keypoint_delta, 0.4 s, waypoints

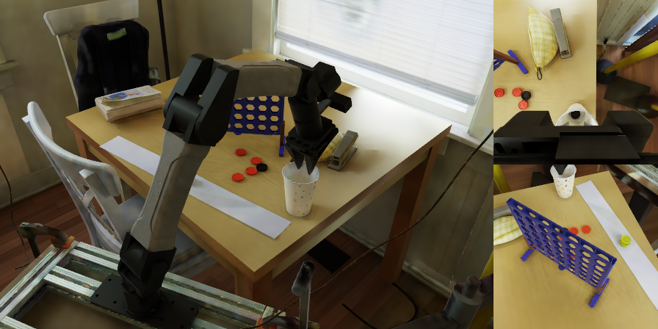R 135 606 828, 27 93 26, 70 0 -71, 29. Camera 726, 0 59 81, 100 0 0

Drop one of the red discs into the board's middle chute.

R437450523497502497497503497
